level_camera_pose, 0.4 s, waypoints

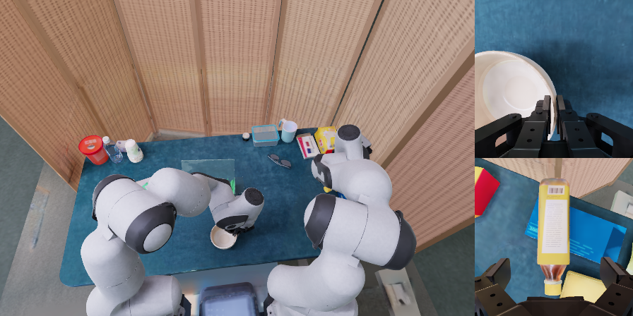R 477 1005 640, 32 93 17, 50 -1 -87, 85. L 13 1166 413, -17 98 -3, 98 17 13, 5. Camera 1228, 1 82 57, 100 -2 0
R619751410532593517550499413085 L503791353483598497598517513005

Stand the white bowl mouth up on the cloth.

R620750410533593517547500412085 L503792354482598498598518512000
